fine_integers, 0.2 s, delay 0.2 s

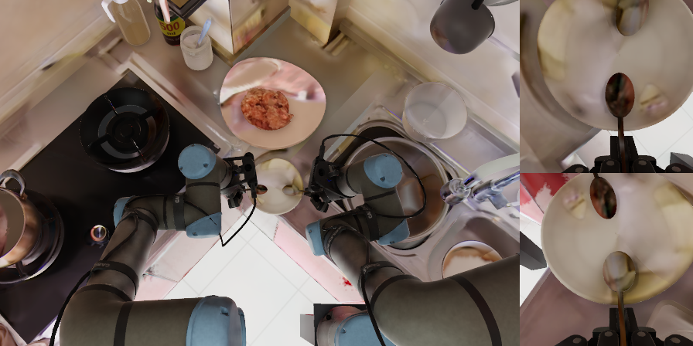R 375 -144 208, 8 44 -90, 98 -19 0, 7. L 379 47 213, 4 -29 -96, -99 -16 0, 7. Camera 69 1 1396, 29 -1 -96, 1 -100 1
37541,-14352,20833,-21619,-17845,-5042,749,37883,4692,21271,22277,-18965,3336,719

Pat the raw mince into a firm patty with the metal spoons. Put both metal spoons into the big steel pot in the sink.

37749,-14263,22162,-21617,-17860,-5050,0,38302,4586,22483,22738,-18627,3290,45
